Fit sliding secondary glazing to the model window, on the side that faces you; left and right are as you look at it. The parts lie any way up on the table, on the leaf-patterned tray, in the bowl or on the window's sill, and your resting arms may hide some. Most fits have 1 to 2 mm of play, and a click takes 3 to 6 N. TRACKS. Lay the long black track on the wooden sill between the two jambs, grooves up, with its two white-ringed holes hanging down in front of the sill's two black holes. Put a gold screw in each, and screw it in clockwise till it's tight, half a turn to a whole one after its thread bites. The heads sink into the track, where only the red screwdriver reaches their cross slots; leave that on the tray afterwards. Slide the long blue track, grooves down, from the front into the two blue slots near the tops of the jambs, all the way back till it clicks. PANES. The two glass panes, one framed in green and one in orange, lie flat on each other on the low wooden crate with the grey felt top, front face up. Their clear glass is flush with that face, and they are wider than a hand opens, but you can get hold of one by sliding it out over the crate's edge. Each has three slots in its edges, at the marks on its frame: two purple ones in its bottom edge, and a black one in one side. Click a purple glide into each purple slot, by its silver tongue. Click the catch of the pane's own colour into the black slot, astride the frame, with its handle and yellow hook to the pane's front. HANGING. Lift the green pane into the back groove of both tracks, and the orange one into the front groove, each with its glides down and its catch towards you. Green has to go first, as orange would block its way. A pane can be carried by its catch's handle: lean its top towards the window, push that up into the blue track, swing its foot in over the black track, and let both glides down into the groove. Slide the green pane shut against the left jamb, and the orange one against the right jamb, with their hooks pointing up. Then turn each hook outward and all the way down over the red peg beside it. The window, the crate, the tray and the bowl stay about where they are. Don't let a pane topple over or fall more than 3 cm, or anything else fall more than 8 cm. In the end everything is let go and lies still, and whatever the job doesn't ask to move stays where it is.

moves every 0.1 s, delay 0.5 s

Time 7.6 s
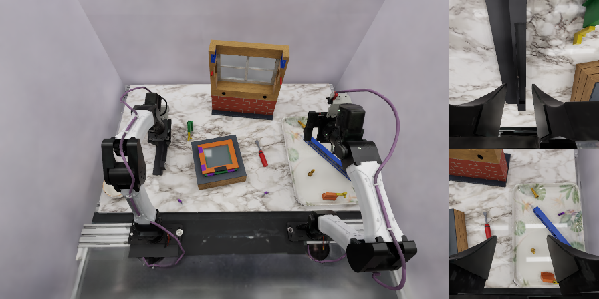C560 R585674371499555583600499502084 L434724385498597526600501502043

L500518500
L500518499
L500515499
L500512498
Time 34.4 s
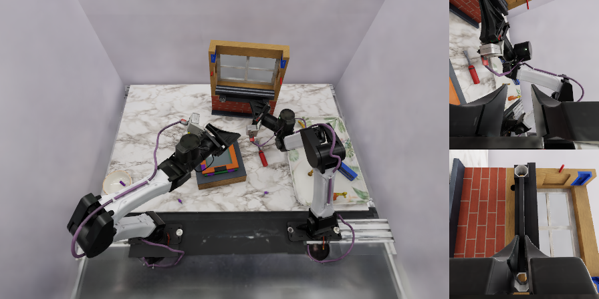C560 R529700424419496558501400494008 L511673363565512575533407486040

R500512501496500499493
R500511501496500499493
R501508501497500499493
R500504500
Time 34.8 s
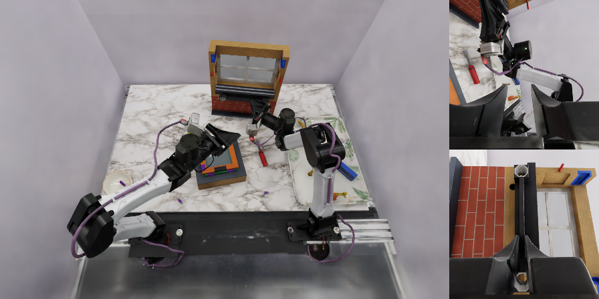C560 R529700425419495558501400494008 L511673363565512575533407486040

hold
hold
hold
hold
R501498503
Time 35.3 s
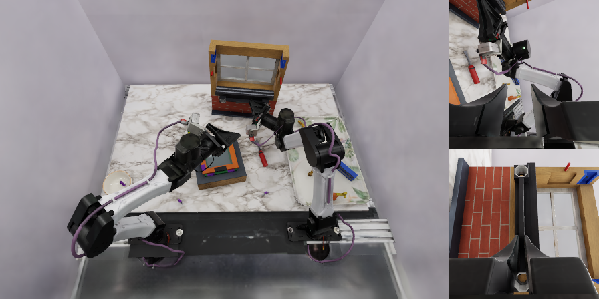C560 R530702425418498558500400497008 L511673363565512575533407486040

R501499506
R501499506
R501501507
R501503507
R501503509
R501502509
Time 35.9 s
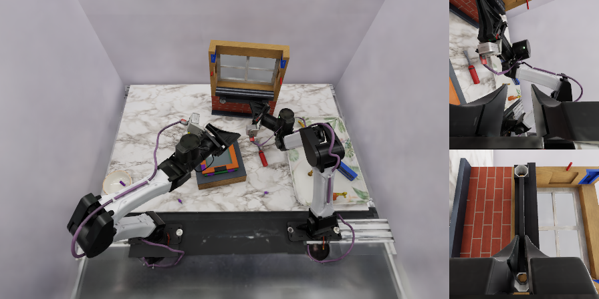C560 R530703426418498558500400497008 L511673363565512575533407486040

R501502508
R501502507
R501503507
R501503506
